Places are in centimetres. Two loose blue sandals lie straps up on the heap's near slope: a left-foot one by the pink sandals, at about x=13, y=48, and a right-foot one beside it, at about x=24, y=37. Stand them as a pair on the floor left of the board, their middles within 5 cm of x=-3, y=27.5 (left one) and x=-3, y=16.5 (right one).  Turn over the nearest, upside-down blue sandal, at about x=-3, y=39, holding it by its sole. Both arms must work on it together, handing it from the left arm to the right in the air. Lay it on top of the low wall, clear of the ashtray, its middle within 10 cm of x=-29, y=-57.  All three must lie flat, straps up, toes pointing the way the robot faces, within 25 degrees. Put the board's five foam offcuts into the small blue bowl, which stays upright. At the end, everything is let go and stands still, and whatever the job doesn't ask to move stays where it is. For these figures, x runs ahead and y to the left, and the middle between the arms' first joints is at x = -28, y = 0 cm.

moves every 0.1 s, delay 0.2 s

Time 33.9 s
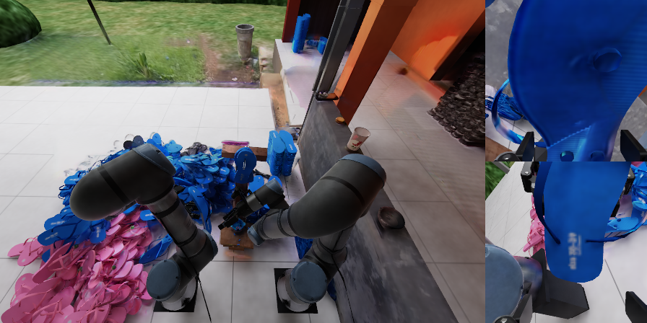C549 R476715337422554468516567573088 L459710347596504472482432429081

R462514494
R467512494
R471511495
R480508496
R487506498
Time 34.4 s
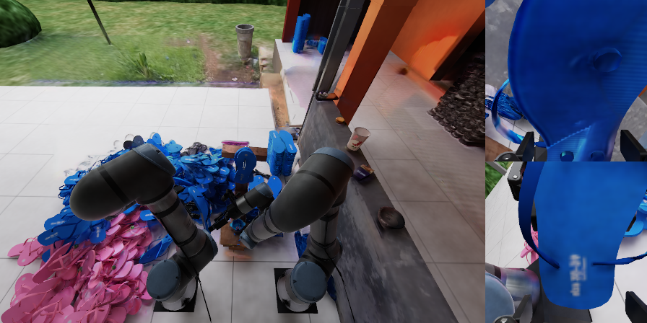C549 R465719336422554469518567572088 L459710347596504472482432429081

R492503499500500500460
R496502499500500500460
R497501499500500500460
hold
R499500500500500500460
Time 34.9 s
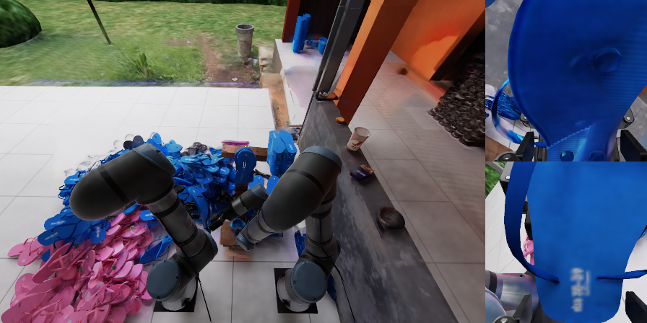C549 R461721335422554469518567572084 L459710347596504472482432429081

R499500499500500501460
R500499499500500501460
R500499499500500501460
hold
hold
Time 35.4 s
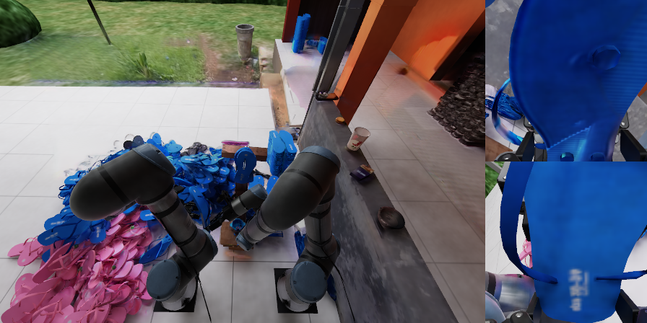C549 R460721335422554469518567572072 L459710347596504472482432429081

hold
hold
L500500500500500500514
L500500500500500500506
R511495501 L500500500500500500506
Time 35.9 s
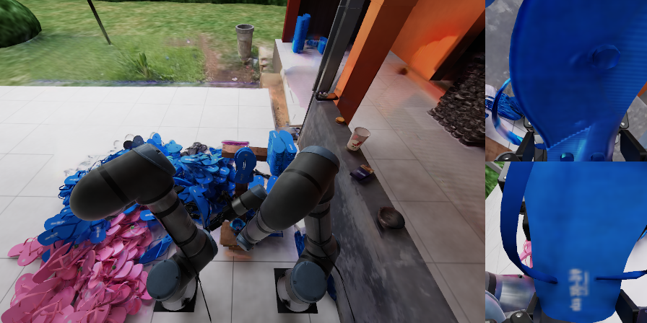C549 R460721335421554469518567572072 L459710347596504472482432429081

R521491503 L500500500500500500506
R534485504499501498490 L500500500500500500506
R544480505499502497490
R560471500498505492490 L496502502502499503500
R574463496497508488490 L493503504504499505500
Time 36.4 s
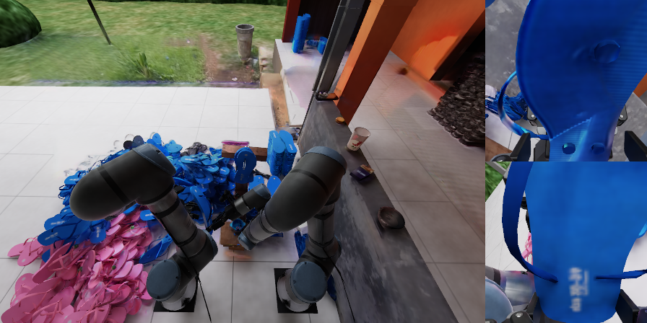C549 R466718335422554469518568572072 L459710347596504472482432429087

R587456491496510484490 L487506508507498509500
R596451487495512481490 L482508511509498511500
R602449485494514479490 L475511515513497515500
R606447483494514478490 L469513518516496519500
R609446484493515477490 L463515522519495522500
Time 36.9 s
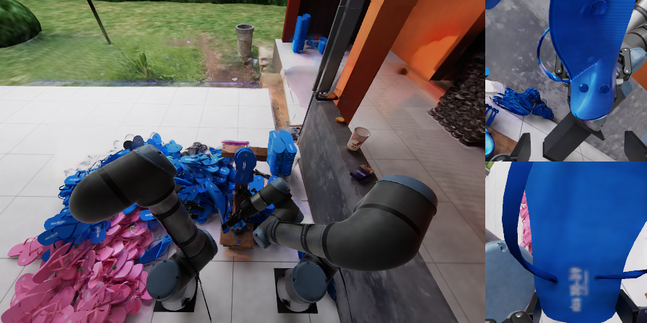C549 R488705333427563473533567566072 L456711349596512474488435425087

R612443485493516476490 L459517524521495525500
R615441486492517475490 L457519526523495526500
R618439486492518473490 L455520528524494527500
R619438488491518472490 L455521528524494528500
R618438489491519472490 L455522529524494528500
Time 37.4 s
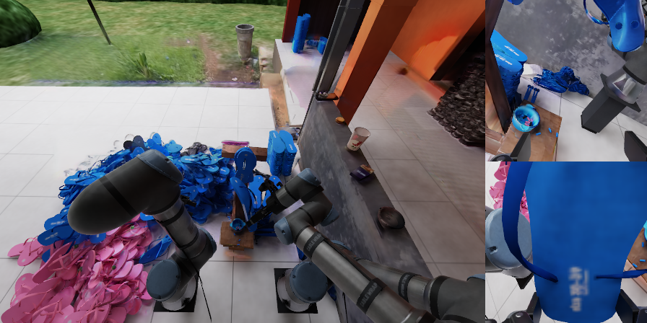C549 R518690330439576479557561555072 L445716356591539485506453412087

R615440489491518472490 L455524530524494528500
R612442488491518473490 L456525530524494528500
R609446483492517473490 L456526531524494528493
R606450478492516474490 L457527531524495528493
R603455469492515476490 L457528531524495528484
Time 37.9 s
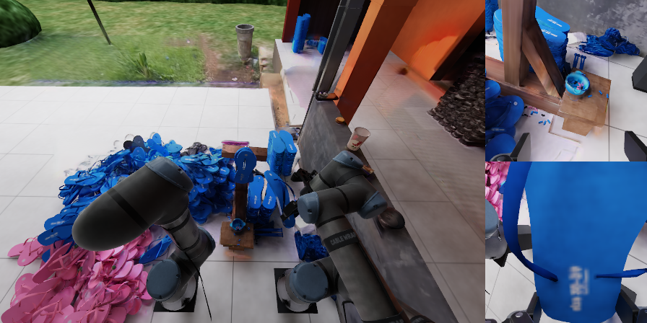C549 R553672327459589481582545536072 L432724365576565504522481404087

R600460462492515477490 L458530531524495528484
R597466451493514479490 L458531532524495527478
R595470443493513480490 L459532532524494527481
R592476433494512482490 L459533533524494527476
R590480425494511483490 L460535533524494527481
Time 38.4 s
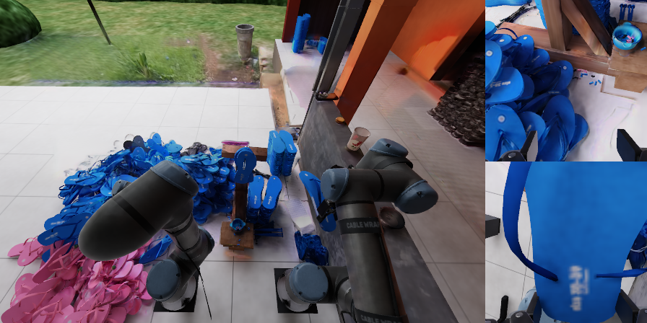C549 R580661318476595479594528520072 L420732374556579525527510404073

R588484418494510484490 L461536533524494527476
R586486414495510485490 L462536533524494527481
R584488410495509486490 L465534530522495525479
R582489408495509486490 L468532528521495524484
R578494405495507489490 L473527523518496520484
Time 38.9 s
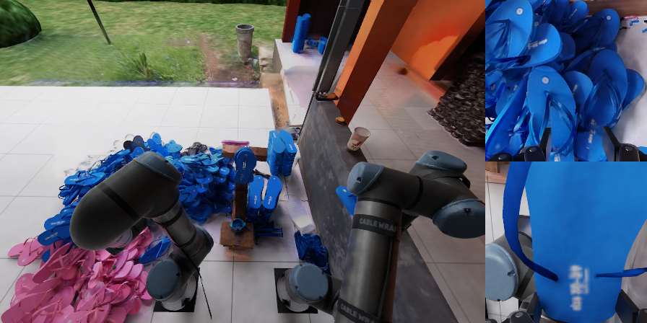C549 R607655297490596475599512508072 L408743385531582549526542413050

R574498402496506491490 L477523520515496517489
R565506403497504494490 L483518515512497513490
R558512404498503496490 L487514511509498510493
R544521420498502498490 L492510507506499506500
R533528436 L496506504503499504500
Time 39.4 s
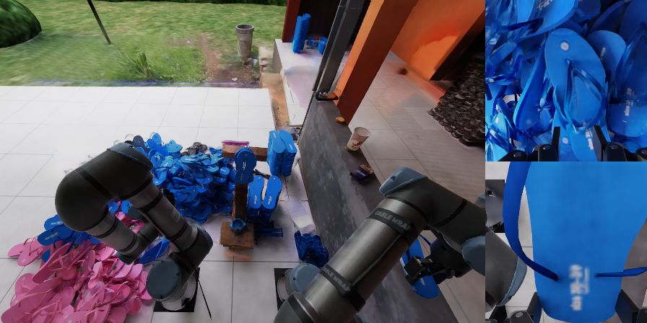C549 R631654267500596472600501500072 L399752393512575565518563425031

R521532455 L498504502
R513534470 L499502501
R506526481
R503518489
R500510493
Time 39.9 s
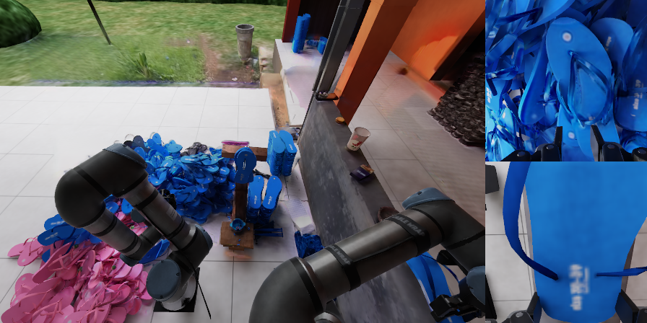C549 R639662252500596472600500499072 L398753394509573568516566427030

R500505495
R499502496
R499501497
R499500497
R499500498
